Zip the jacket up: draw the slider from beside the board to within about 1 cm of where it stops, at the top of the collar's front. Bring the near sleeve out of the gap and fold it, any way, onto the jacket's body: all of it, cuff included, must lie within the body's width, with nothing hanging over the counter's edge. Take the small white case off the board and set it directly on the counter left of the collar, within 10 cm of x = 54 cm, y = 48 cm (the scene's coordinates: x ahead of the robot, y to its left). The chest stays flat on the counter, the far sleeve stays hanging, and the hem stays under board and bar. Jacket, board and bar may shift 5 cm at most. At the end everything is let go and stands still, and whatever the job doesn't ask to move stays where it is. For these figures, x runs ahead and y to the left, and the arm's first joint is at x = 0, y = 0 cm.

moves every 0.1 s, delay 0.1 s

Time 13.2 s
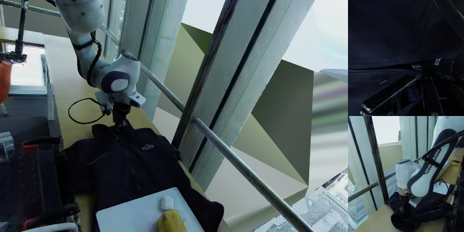C528 R471639432500600502450498586005e419493364

R488497523
R488496522
R490496519
R491496517
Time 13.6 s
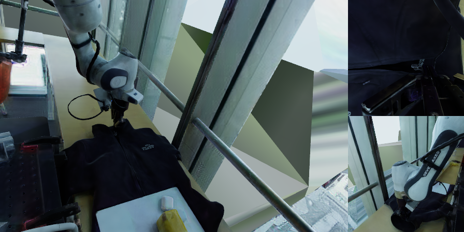C528 R467639438499600502450498586005e417495366

R492496515
R494496511
R494496511
R494496511
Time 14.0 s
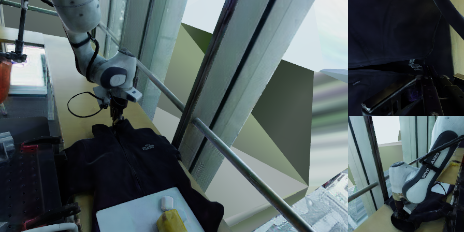C528 R466639441499600502450498586005e416496367

R494496512
R493496511
R493495511
R493494510
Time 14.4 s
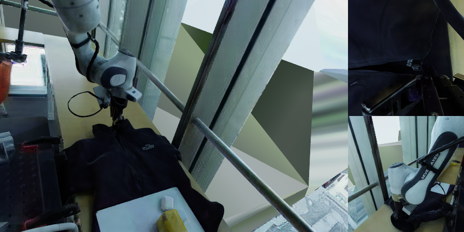C528 R466639442500600501450499586005e416497367

R493493510
R493493510
R493493510
R493494510
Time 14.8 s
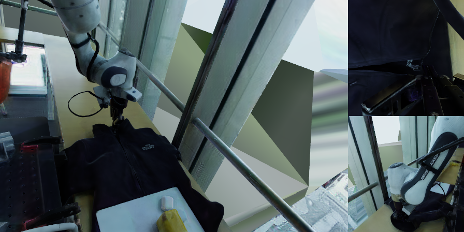C528 R466639442500600500450499586005e416497368

R493494509
R493495509
R493495509
R493495509
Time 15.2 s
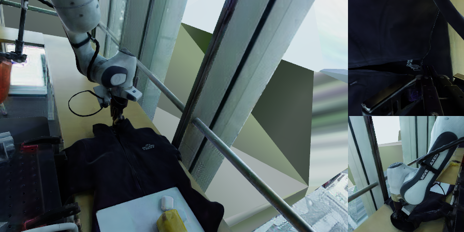C528 R466639442500600500450500586005e416497368

R495496507500498500532
R496497504500498500532
R498498502500498500529
R498503494499498500519
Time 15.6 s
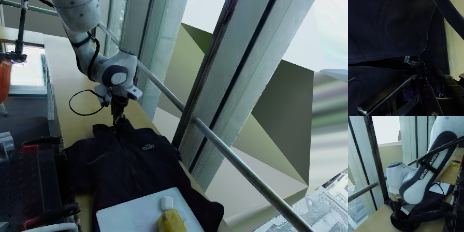C528 R466638444500600501450499586021e415497368

R497486491499499501510
R496468491
R493461479499498501524
R488458465498498502524
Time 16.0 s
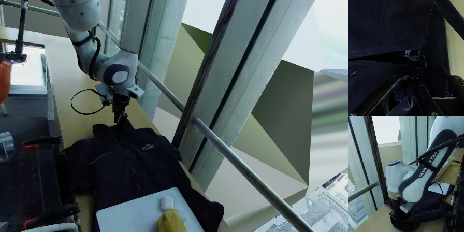C528 R468635445502600502450499587038e415496367

R483462449497498503521
R480471437497497503512
R479479432497497503500
R479484430498496502500
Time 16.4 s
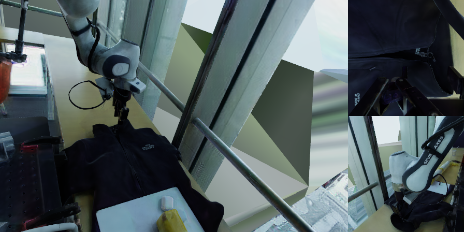C528 R469627437501600502451499587060e414487363

R479488442499496502500
R480490442499496503500
R480491442498496504500
R481492438498496504500
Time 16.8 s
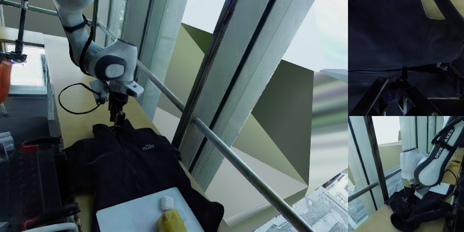C528 R468625423501600500452500587060e414479357

R482492448499496504500
R482493448499496505500
R481493447498496506500
R481494443498496507500
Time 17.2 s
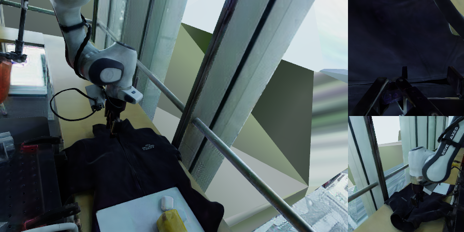C528 R467626410498600497452501587060e415475353

R481494452499496506500
R481494451499496506500
R480494450499496506500
R479495446499496507500
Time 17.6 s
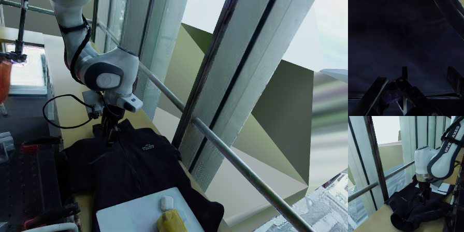C528 R468627397494600495452502587060e417472349

R480494454499496506500
R480494453499496506500
R480493452499496506500
R479494447499496507500
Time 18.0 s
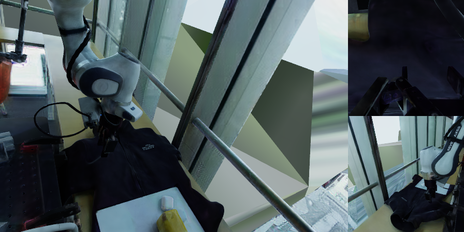C528 R467628385490599492452502587060e419470344

R480493455499496506500
R479494453499496506500
R477496452499496506500
R475498447498496507500
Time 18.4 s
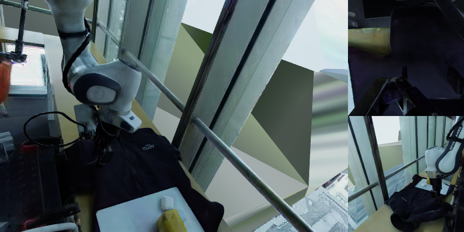C528 R467629373486599490451501587060e421469341

R477497457499496506500
R472504463501496503500
R466512469503496500500
R466511477503496499500
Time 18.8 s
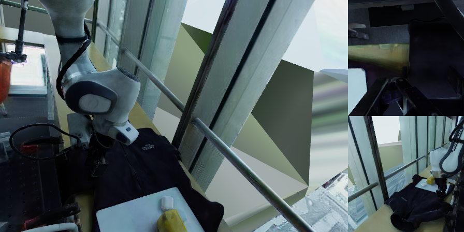C528 R465632362483598489451501587060e423469338

R463519480503496499500
R464526483503496498500
R470522486502497499500
R474526487502497500500
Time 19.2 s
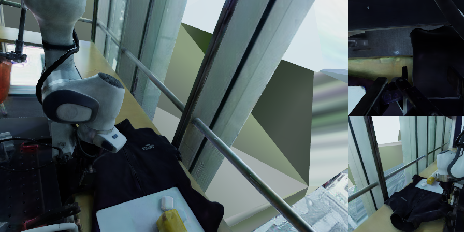C528 R459637357486599491451501587060e424470339

R478526489501497501500
R483522492501497501500
R484522493501496502500
R486519495501496502500
